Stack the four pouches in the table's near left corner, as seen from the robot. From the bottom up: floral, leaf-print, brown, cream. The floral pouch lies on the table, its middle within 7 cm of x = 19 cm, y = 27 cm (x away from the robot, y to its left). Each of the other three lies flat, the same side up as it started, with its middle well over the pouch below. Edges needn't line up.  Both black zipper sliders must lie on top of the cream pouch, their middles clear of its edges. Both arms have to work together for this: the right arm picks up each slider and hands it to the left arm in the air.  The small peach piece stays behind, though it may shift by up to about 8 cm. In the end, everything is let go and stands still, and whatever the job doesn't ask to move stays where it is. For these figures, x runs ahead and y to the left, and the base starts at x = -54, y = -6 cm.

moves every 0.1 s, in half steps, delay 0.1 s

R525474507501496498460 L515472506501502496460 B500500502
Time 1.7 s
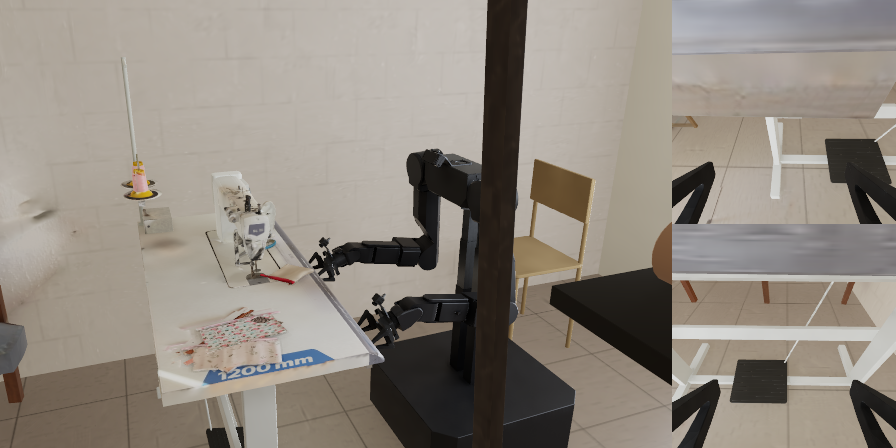C519 R476723742412536468466500594100e586719795 L517724630414538466464503593099e633720664

R551442518501494498460 L528440517503504493460
R557398520502486501460 L521398517504508489460
R550380520503478499465 L513388511505512482464
R535362520503474503481 L496374500502514484480
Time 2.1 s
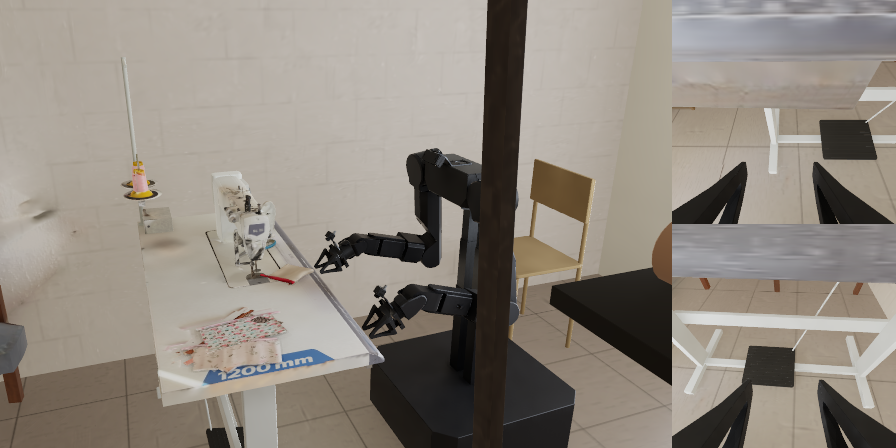C519 R485716743419544461457502590043e587718800 L523718633420553471467502594043e632719662

R532356517505472504494 L487366499504514484494
R525364508505472504500 L487378499505512482500
R523372502507470505500 L485388501505510481500
R519400495507468503500 L471412497506504479500
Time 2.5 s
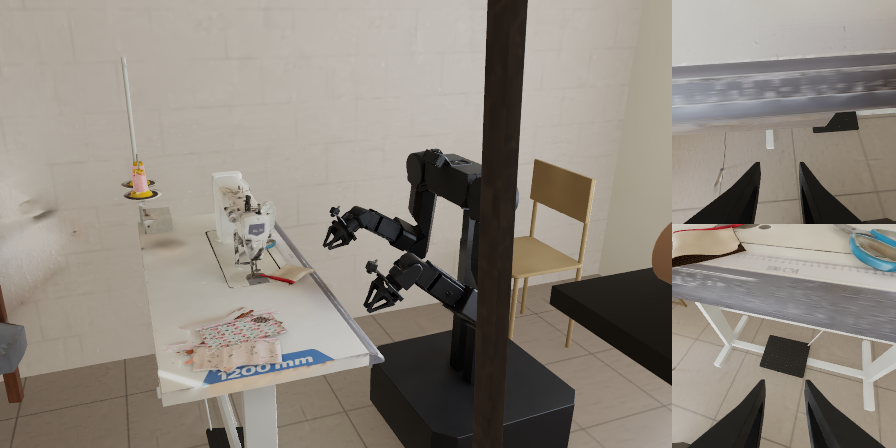C519 R494693745435552445437503578030e575712813 L521695633431571485473494596029e615708640

R514420492507468503500 L462434494495506474500e437258209
R510446487509468499500 L453472484491500467500e415270298
R504456484509470499500e416438555 L434496487499492465500e391316393
R501474487506480500500e437442553 L446508485499492476500
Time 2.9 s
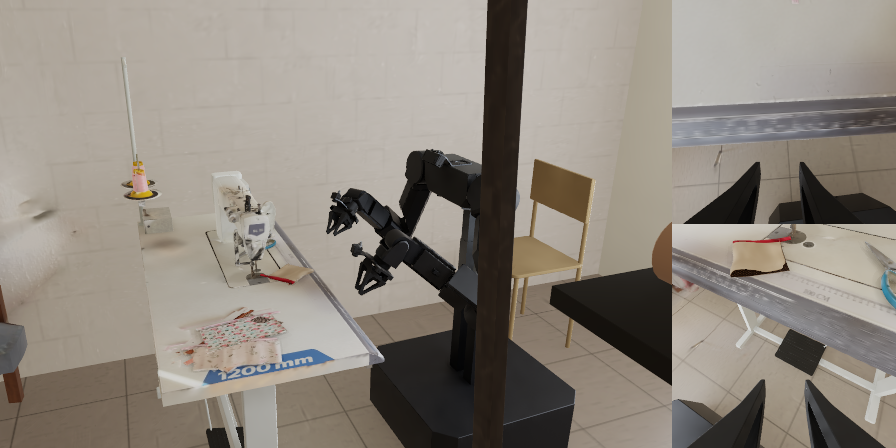C519 R496682742449556435422502563030e562706820 L514685632441580487472496596029e603681607

R498494499507492503500 L451514483499490480500
L453526488504488478500e437444497
R500502494e491482518 L440510489504490480500
R500500496e488476525 L461500489500494489500
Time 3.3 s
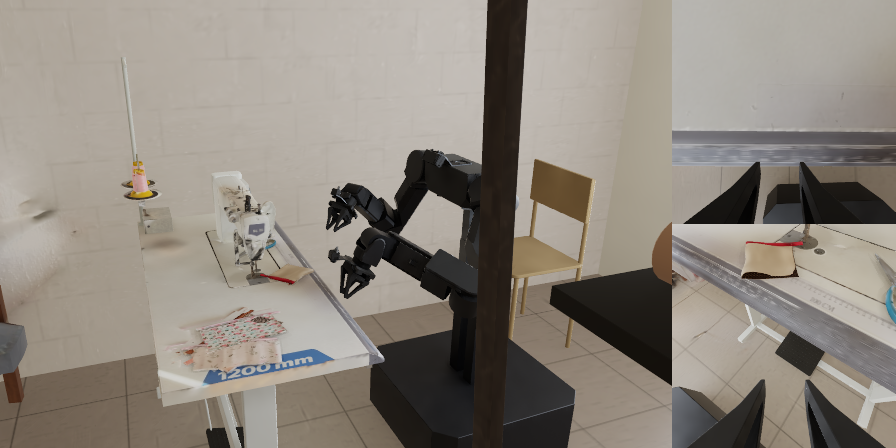C519 R496680742451557434419499559030e555698827 L504687630455588485465498594029e589665602

R504504501 L472512494502494490500
L477516498502496488500e467460502
L469506497502496490500e461452502
R500498496e490478520 L471496491497496492500
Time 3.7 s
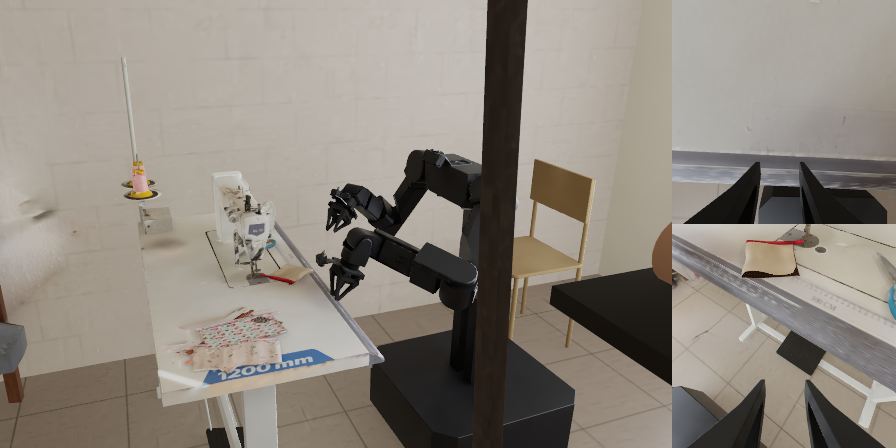C519 R496680742452558434419499558030e554695830 L498688629462591486461498592029e581658603

R501498498e489474524 L478506496501496492500
R503504503 L482512502503498493500
L485508501500498494500e478464502
L484504498500498494500e476452501
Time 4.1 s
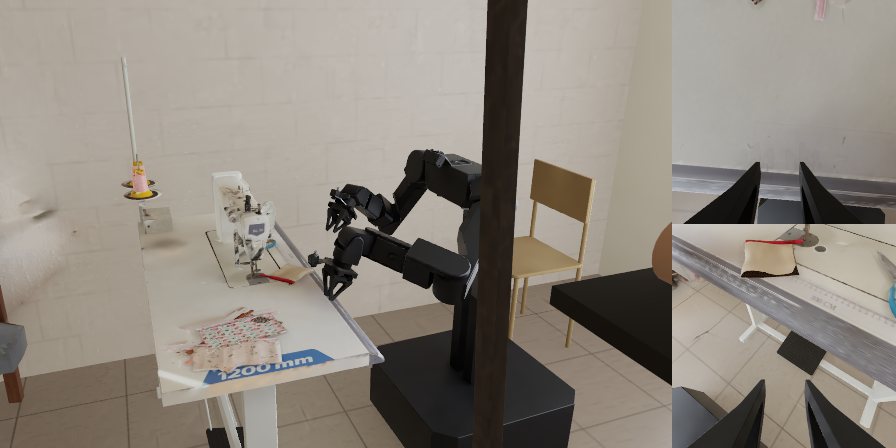C519 R496681742452558434419499558030e553693832 L494689629466593488458497591029e577653604

L483494489495498496500
Re493486512 L490500492
Re493486512 L496506499
L498506506
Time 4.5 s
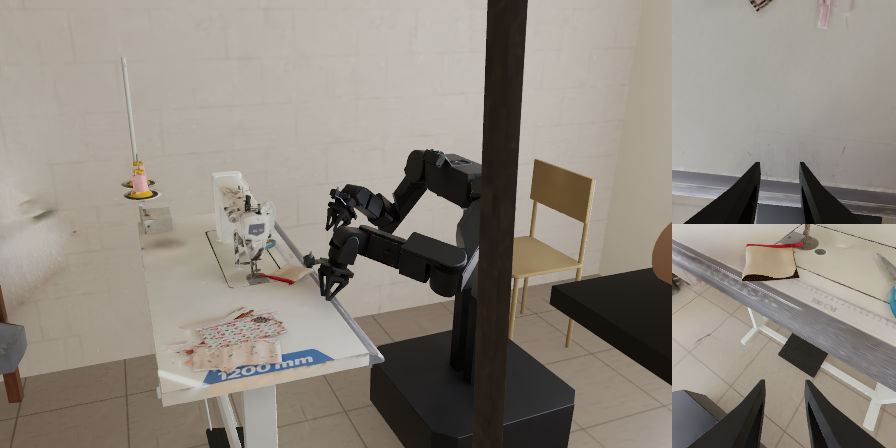C519 R496680742452558434419500558030e553693832 L492688627467593485457499590029e575649604

L498506506
L498506506
L498506506
L499504504
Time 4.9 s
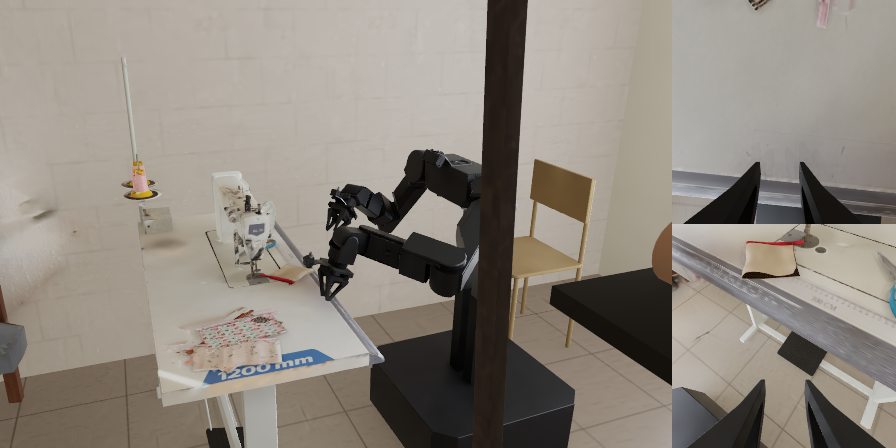C519 R496680742452558434419500558030e552692833 L492688628468594485457499590029e574649604

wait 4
B505499500
B510499500
B515498500
B519497500
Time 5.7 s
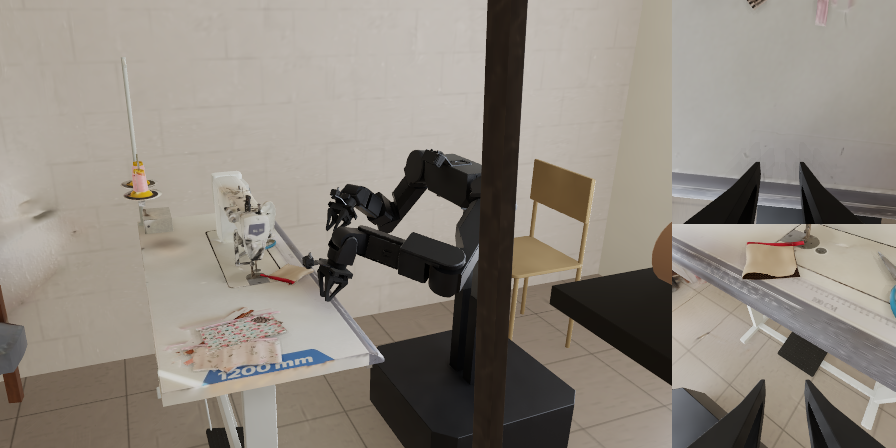C519 R495680741452558434419500558030e551692833 L492689627468594485457500590029e573649604

B520496500
B520496500
B520496500
B520496500
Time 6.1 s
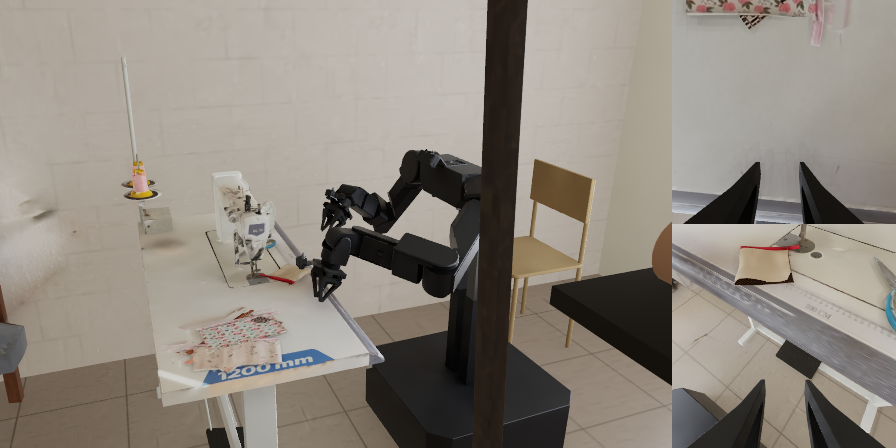C519 R491680740452558434419500558030e547692832 L487688626468594485457499590029e569649603

B520496500
B520496500
B520496500
B520496500
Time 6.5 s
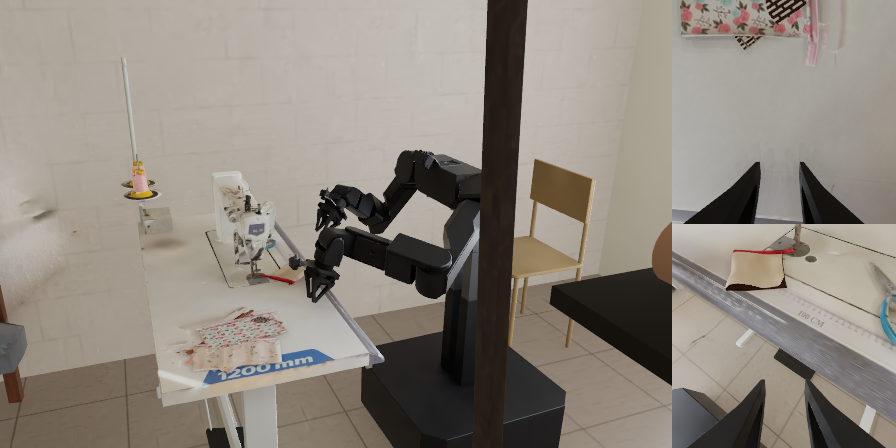C519 R485680739452558434419500558030e542691831 L482688625468594485457499590029e563649601

B520496500
B520496500
B520496500
B520496500
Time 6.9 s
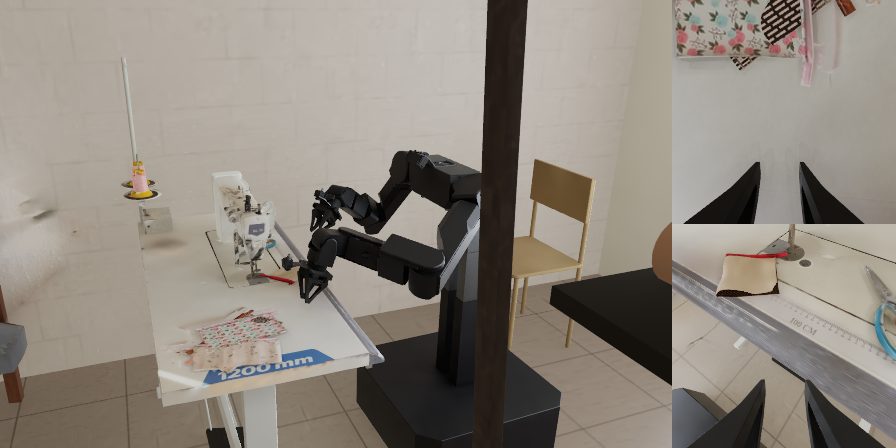C519 R481680738452558434419500558030e537691830 L478688624468594485457499590029e559649601

B520496500
B520496500
B520496500
B520496500
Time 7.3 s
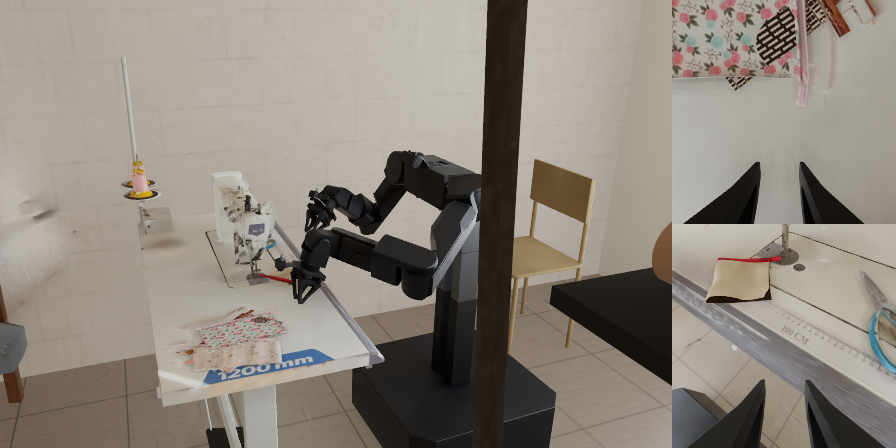C519 R476680737452558434419500558030e533691829 L473688623468594485457499590029e555649599

B521496500
B521496500
B521496500
B520496500
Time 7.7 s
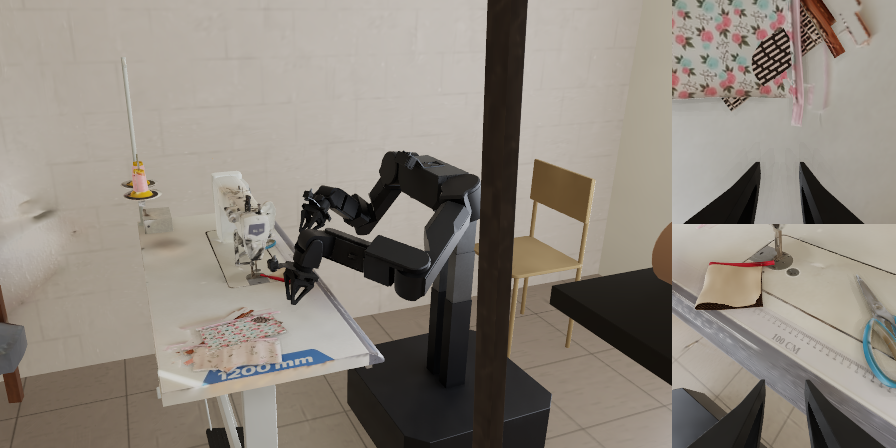C519 R472680736452558434419500558030e528691828 L468688622468594485457499590029e550649598

B520495500
B520495500
B520496500
B520496500
